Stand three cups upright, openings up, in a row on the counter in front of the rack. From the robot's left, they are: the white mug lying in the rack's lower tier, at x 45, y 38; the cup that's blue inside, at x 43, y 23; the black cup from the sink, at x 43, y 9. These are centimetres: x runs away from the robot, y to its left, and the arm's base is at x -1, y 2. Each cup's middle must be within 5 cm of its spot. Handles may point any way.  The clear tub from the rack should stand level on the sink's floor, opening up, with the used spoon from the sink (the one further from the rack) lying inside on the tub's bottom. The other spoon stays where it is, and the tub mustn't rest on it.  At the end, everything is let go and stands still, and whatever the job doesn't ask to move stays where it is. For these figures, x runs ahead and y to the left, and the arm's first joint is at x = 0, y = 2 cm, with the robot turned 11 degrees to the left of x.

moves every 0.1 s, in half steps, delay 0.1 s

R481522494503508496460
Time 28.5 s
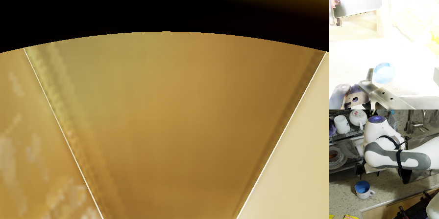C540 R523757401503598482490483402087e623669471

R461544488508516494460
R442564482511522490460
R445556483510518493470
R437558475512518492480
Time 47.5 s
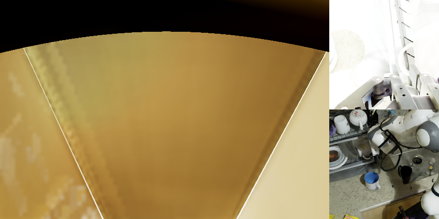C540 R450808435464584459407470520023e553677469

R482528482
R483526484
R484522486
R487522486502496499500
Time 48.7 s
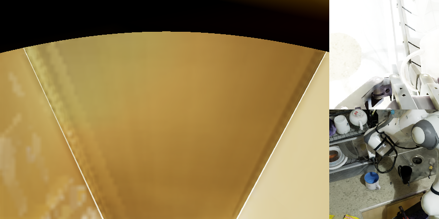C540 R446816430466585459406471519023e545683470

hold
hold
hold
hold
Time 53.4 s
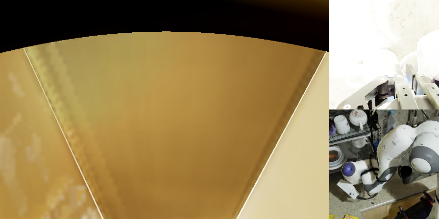C540 R489813402467590528412481457013e569673444

R505506478555492522490
R503510479554490525490
R501512479554488525490
R496516482548488525490
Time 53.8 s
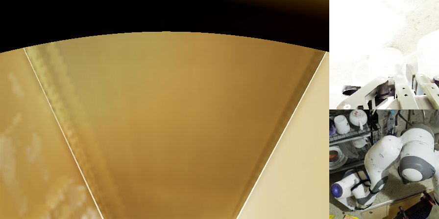C540 R494818400459577549415488449013e568679432

R490514485541488525490e509556413
R483510488533490522490e512550425
R478500491528490520490
R474490493520492517490
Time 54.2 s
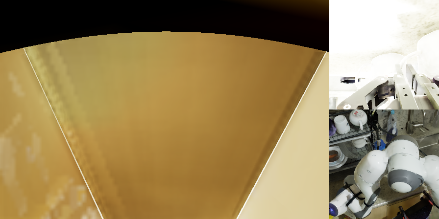C540 R496825398451563560419492442013e568687420

R475492494513494514490
R477496498509496509490
R479500499508496507490
R482504500507496505490e515518475
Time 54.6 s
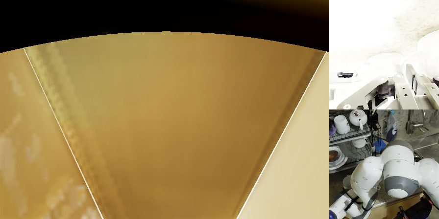C540 R495826398447558563420491441013e569690415

R484504499506496504490e517516476
R488502497504496505490
R491502495
R494500496
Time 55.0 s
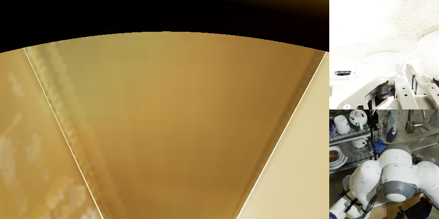C540 R494826398445554563421491439013e570692413

R494500496
R494500496
R494500496
R496500495
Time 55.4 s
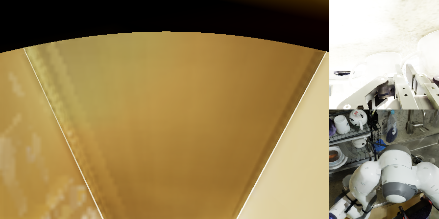C540 R494826398445554563421490439013e571692413

R496500497
hold
hold
hold
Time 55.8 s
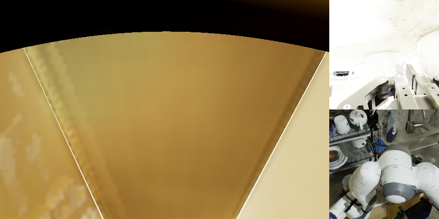C540 R493826398444554563421490439013e571693412

hold
R501500497501500497514
R501500497501500497511
R501500497501500497511
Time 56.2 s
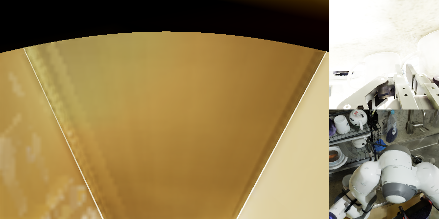C540 R493826397445555563421490439017e571693412

hold
R500496504
R500496504
R500496504
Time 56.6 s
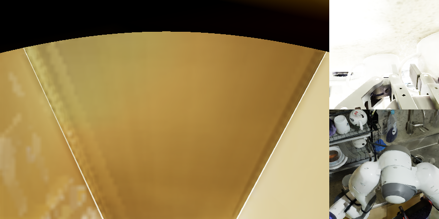C540 R493827397445555563421491439024e571693412

R500496504
R500496504
R500496504
R500496504
R516480488
R533464468
R559442458494498492500
R582424453486496485500
R590410498478496473500
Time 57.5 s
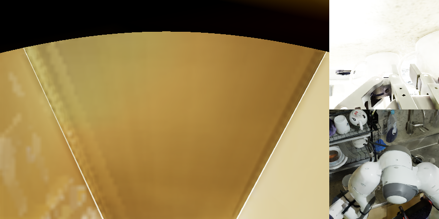C540 R497824393447556563421492440024e572691414

R591402549472498465500
R570414593471498463500
R552434610470498466500
R539450617471500468500
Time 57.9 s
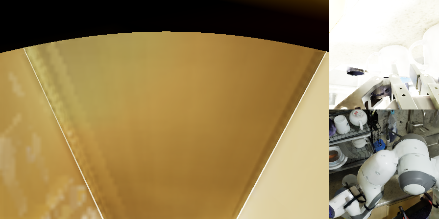C540 R506812396456569557420499440024e576679427

R534470588477498476500
R524482582479498479500
R517488581477498480500
R510492589476500478500
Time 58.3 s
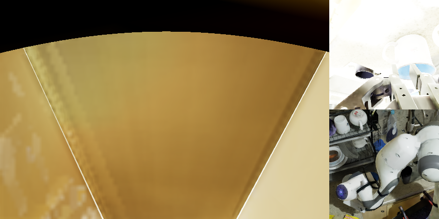C540 R507807410466579551419503441024e579670445

R510494571480500483500
R504496572479500484500
R501502571478500482500
R495506580475500481500
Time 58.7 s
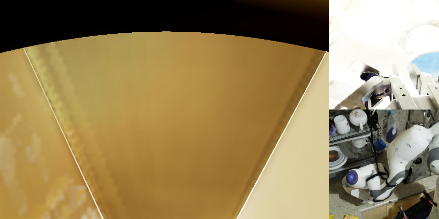C540 R505806422474585546419507442024e580667454

R498506563480500486500
R496510564480500487500
R497516562478498486500
R491522569477498485500
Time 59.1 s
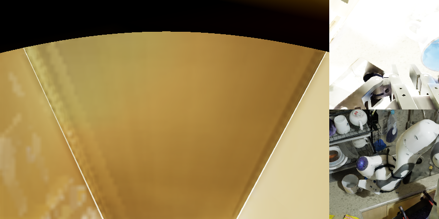C540 R501807433481590540419509442024e580666461

R496518555481500489500
R495522558482500491500
R497528557480500492500
R493536568479498488500
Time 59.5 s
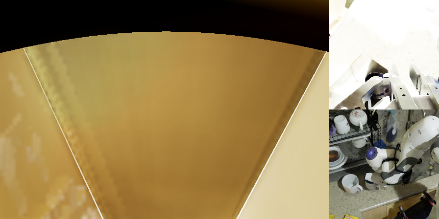C540 R498810444488593534419510442024e579666464

R495532554482498491500
R495534558483498493500
R496538560484498494500
R497544571482498495500
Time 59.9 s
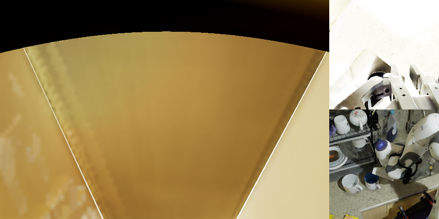C540 R496813454493596526420510441024e577667466

R499538556488500497500
R499536563486498498500
R500534564486498498500
R499534576484498499500
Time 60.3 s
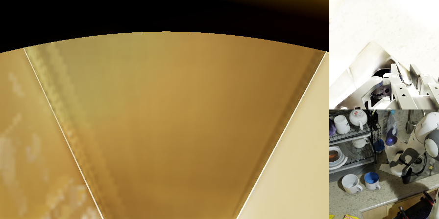C540 R494817465496598519420508441024e574668466

R501528562488498499500
R504524567487498502500
R503522570486498503500
R504522576486498503500
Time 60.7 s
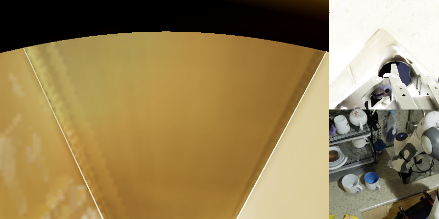C540 R493820476497599512420505440024e571669466

R502520577487496504500
R502516568487496504500
R498514555489496505500
R493512546491498504500
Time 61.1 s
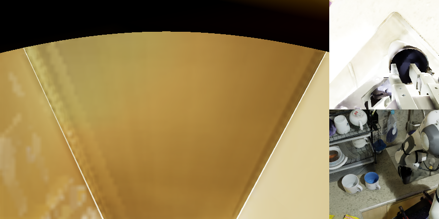C540 R494822487497600503421499439024e568670467

R493510530495498504500
R492516520496498502500
R495522512496498502500
R495526507
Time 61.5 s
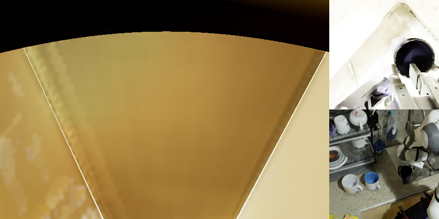C540 R494823492495600498421495439024e566670469

R495530509498500501500
R495530509498500501500
R495528512
R495526512499500503500
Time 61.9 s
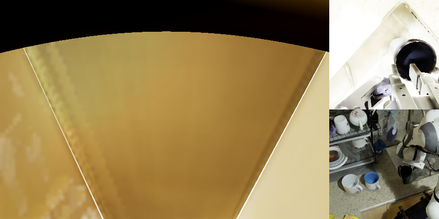C540 R494826492495600495422493438024e563672468

R495518512
R495514509
R495508507
R495506504
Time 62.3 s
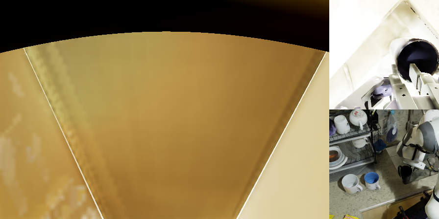C540 R493828493494600493422491438024e560673468

R495506504
R496506506
R498506505
R500504504
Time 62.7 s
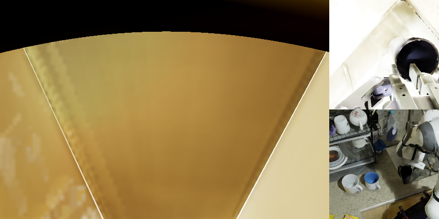C540 R493828493494600494422491438024e560673468

hold
hold
hold
hold
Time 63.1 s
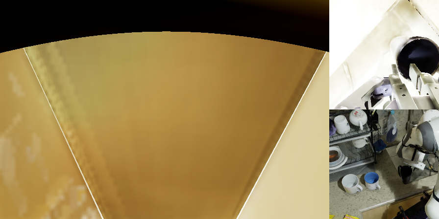C540 R493829494494600495422492438024e559673468

R503522496500502500520
R505542493500502500520
R506546495502500499516
R504552498501498497507
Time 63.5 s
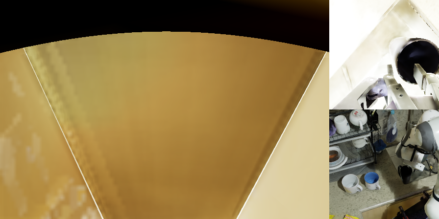C540 R493831493493600494421491440040e557674468

R499548503
R495544503
R494532505
R494526505
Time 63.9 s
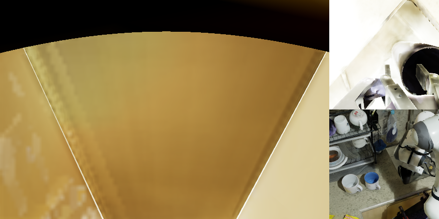C540 R494838492494600494421492440044e551678468

R493522504
R493520504
R495520503
R495520503
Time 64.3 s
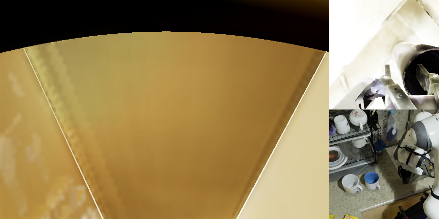C540 R494841492494600494421492440044e548681469

R495520503
R493514504
R494510505
R494504505
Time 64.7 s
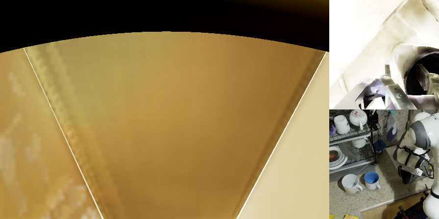C540 R494844492494600494421492440044e545682470

R495500504
R495498504
R495498504
R497498504
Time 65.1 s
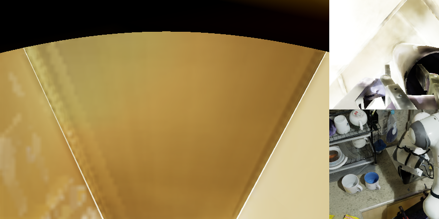C540 R493844492494600494421492439044e545683470

hold
hold
hold
hold
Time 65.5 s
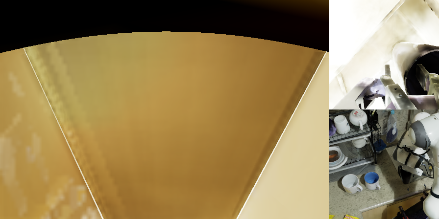C540 R493844492494600495421492439044e545683470

hold
R500500500500500500460
R500500500500500500460
R500500500500500500460
R500500500500500500470
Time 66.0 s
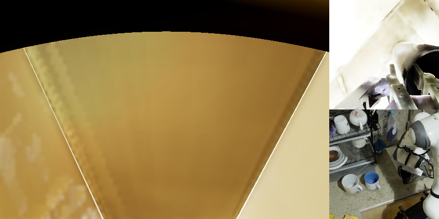C540 R493844492494600495421492439025e545683470

R500500500500500500479
R500500500500500500490
R502500499500500500494
R502500499500500500494
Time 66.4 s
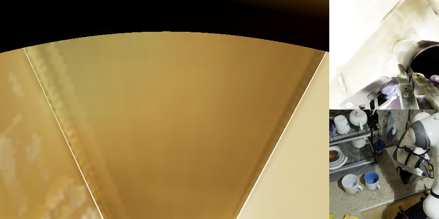C540 R493844493494600495421492439005e545683470

R502500499500500500495
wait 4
R501472497
R501444497
R502418499500502500495
R504392494498506501495
R510370502496522506495
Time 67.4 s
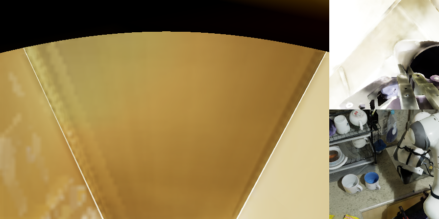C540 R492841495494600497422494438005e548681469

R516358510494536510495
R525344501488544512495
R532338489484548512495
R536340447479548512495
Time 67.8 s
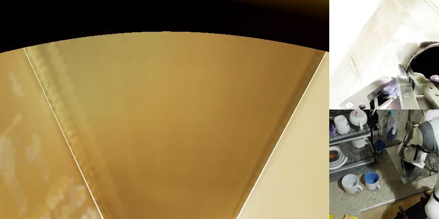C540 R491824500490600500414492450005e563672470

R537344411477548511495
R531386414480534510495
R532412411485530505495
R531436414491530500495
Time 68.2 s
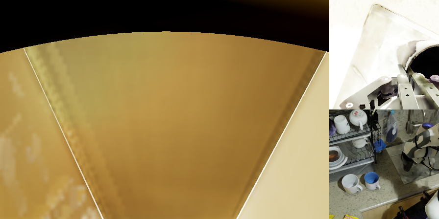C540 R493806492484599496406484470005e587665476

R531446409494532496495
R529458404497532495495
R530468401501534493495
R531474405503534492495
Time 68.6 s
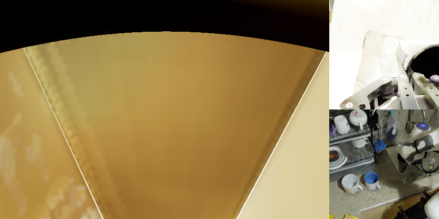C540 R495800479485599495403484484005e596665476

R530484407505534491495
R528488415505530491495
R525490428505528493495
R521490443504522494495
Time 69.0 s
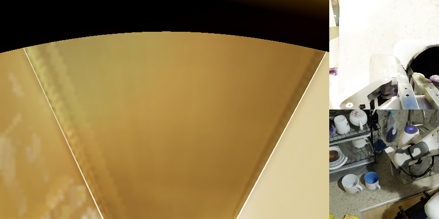C540 R498800464489599498401489499005e598664473

R517498458505520496495
R514506469503518496495e498500487
R511512477503516496495
R507514483503514496495
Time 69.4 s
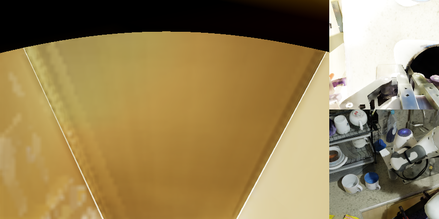C540 R500801457490600499401490507005e598664471

R504510489501512497495
R500510496502510499495
R495510498501508502495
R493512499501506502495
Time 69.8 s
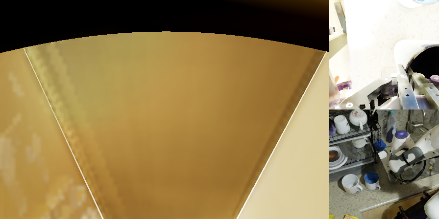C540 R502803455493600501401493510005e596664469

R494514501
R496510500
R496506500
R500500500500500500495
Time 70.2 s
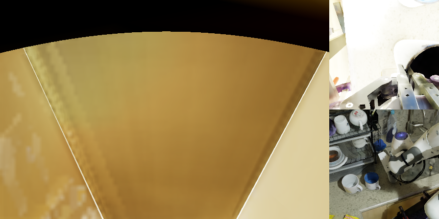C540 R501805455493600501401493510005e594664469

hold
hold
hold
R500500500500500500530
R500500500500500500530
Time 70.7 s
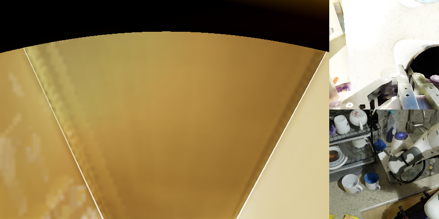C540 R501805455493600501401492510006e594664469

R500500500500500500527
R503500501500500500518
R503500501500500500508
hold
